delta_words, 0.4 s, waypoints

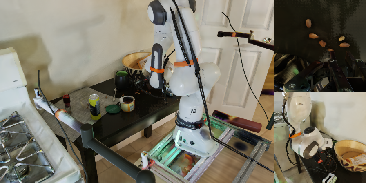R 16 812 1373, -32 86 40, -78 0 -62, 25. Camera 859, 0 52 85, 100 0 0

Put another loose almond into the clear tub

R left 6 down 26 away 31 tipaway 1 tipleft 1 close 1
